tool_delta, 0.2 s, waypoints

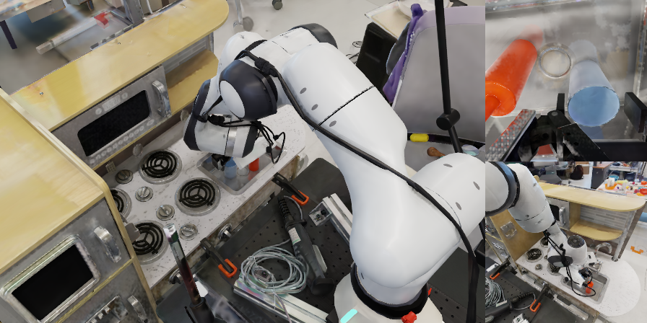R -40 1083 874, -11 99 12, -75 0 -66, 62. Camera 1077, 0 78 63, 100 0 0

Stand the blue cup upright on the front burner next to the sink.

R500499503500500499499
